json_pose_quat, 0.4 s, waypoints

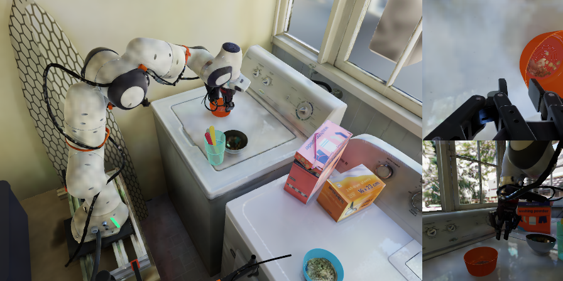R 636 156 105, 9 20 -98, 23 95 21, 32. Camera 90 -729 899, 33 63 -70, 89 -46 0
{"arm": {"position": [0.636, 0.156, 0.105], "rotation": [0.034, 0.119, 0.987, 0.104], "gripper": 0.032}}

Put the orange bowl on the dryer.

{"arm": {"position": [0.640, 0.178, 0.088], "rotation": [0.015, 0.138, 0.985, 0.104], "gripper": 0.033}}
